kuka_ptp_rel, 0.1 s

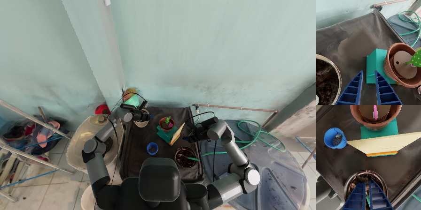R joints -53 -84 9 -108 -110 92 -90, 373 -222 224, 25 44 -86, 71 -69 -14, 5. L joints -87 56 -51 -74 102 59 85, 567 37 224, 41 -65 -64, -60 -72 35, 21. Camera -51 -15 1063, 67 0 -75, 2 -100 1

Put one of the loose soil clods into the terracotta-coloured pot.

R: PTP_REL {A1 -4.94, A2 2.75, A3 2.21, A4 5.61, A5 1.36, A6 1.58, A7 -4.25}
R: GRIP(0.0)
L: GRIP(21.8)
